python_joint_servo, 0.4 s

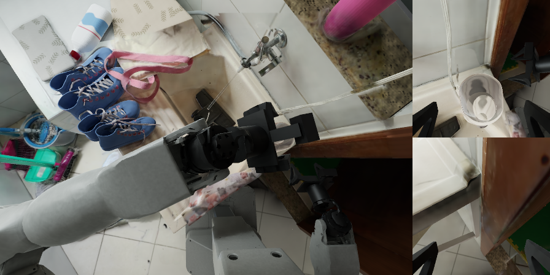R joints 39 -3 -4 138 -5 -48 -1, 360 -254 273, 78 -3 -62, -2 -100 2, 89. L joints 58 50 -58 -126 67 51 17, 451 -34 551, 15 -80 -58, -98 -19 1, 88. Camera 410 147 933, 11 -5 -99, -3 -100 4
right.servo_j([0.676, -0.060, -0.075, 2.401, -0.089, -0.830, -0.020])
right.gripper.move(0.089)
left.servo_j([1.010, 0.879, -1.016, -2.205, 1.161, 0.893, 0.294])
left.gripper.move(0.088)

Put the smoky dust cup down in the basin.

left.servo_j([0.974, 0.841, -1.107, -2.226, 1.238, 0.849, 0.019])
left.gripper.move(0.090)
